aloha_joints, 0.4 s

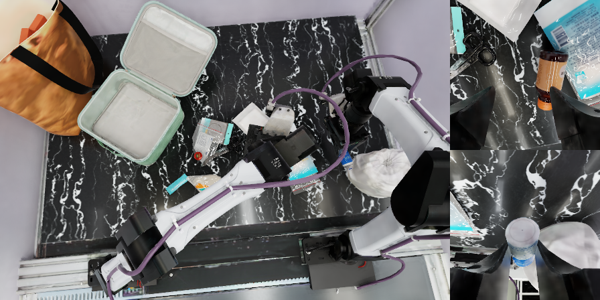R joints -6 112 79 -67 3 -19, 279 -354 59, -17 -3 -98, 24 -97 -1, 28. L joints -62 129 115 -54 -23 -41, 283 -114 101, 51 -11 -85, -27 -96 -3, 67. Camera 146 3 768, 22 -2 -97, -9 -100 0
[-1.080, 2.256, 2.008, -0.944, -0.398, -0.717, 0.77, -0.106, 1.961, 1.383, -1.173, 0.055, -0.338, 0.33]

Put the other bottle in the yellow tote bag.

[-1.094, 2.376, 2.169, -1.056, -0.320, -0.730, 0.78, -0.106, 1.961, 1.383, -1.173, 0.055, -0.338, 0.00]
